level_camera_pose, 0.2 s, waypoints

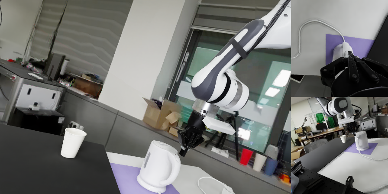R 211 164 711, -7 99 14, -87 1 -49, 0. Camera 367, 1 1 100, 94 -33 0
R553541428493599514413501451000

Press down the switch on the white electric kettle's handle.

R553545430492599515413501450000
